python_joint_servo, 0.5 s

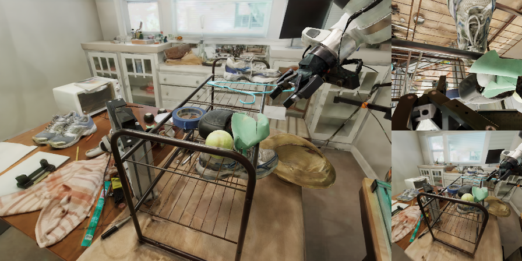R joints 97 53 -127 -152 84 97 -101, 454 -33 380, 50 45 -74, -56 82 12, 88. Camera 378 535 602, 46 -72 -52, -85 -53 -1
arm.servo_j([1.701, 0.926, -2.220, -2.648, 1.459, 1.690, -1.763])
arm.gripper.move(0.088)

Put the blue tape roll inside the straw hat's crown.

arm.servo_j([1.490, 1.037, -1.940, -1.961, 1.127, 1.536, -1.000])
arm.gripper.move(0.089)
